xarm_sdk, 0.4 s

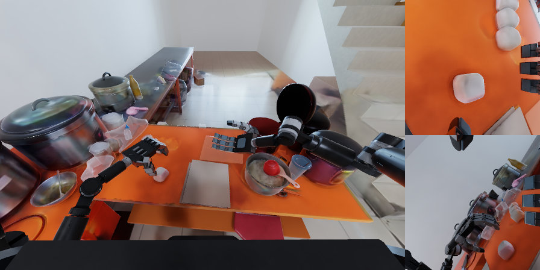R 612 -117 301, 4 87 49, 3 -50 87, 114, tips -112 -41 144, -160 -171 131, -134 -194 131, -109 -214 122. L 506 267 132, -7 5 -100, 99 13 -6, 114, tips -112 42 144, -161 174 130, -136 197 129, -109 215 122. Base. Camera 37 1 773, 75 0 -66, 0 -100 0
right.set_servo_cartesian([612.0, -116.6, 301.3, 60.4, -2.8, 178.7])
right.set_gripper_position(850)
right.move_thumb(-112.2, -41.3, 143.8)
right.move_index(-159.7, -171.3, 130.8)
right.move_middle(-134.5, -193.5, 130.5)
right.move_ring(-109.5, -214.2, 121.7)
left.set_servo_cartesian([505.8, 267.4, 132.3, -176.3, -3.2, 97.2])
left.set_gripper_position(850)
left.move_thumb(-111.9, 41.5, 144.1)
left.move_index(-161.1, 174.5, 129.7)
left.move_middle(-136.2, 197.1, 129.3)
left.move_ring(-109.0, 215.2, 121.6)
base.move(0.0, 0.0, 0.0)

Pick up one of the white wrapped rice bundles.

right.set_servo_cartesian([612.0, -116.6, 301.2, 60.4, -2.9, 178.7])
right.set_gripper_position(849)
right.move_thumb(-112.2, -41.6, 143.7)
right.move_index(-159.4, -171.0, 131.0)
right.move_middle(-134.2, -193.2, 130.7)
right.move_ring(-109.2, -213.8, 121.9)
left.set_servo_cartesian([504.7, 266.3, 81.1, -176.0, -4.2, 97.0])
left.move_thumb(-111.6, 41.4, 144.2)
left.move_index(-160.6, 173.8, 130.0)
left.move_middle(-136.1, 197.0, 129.4)
left.move_ring(-108.6, 214.7, 121.8)
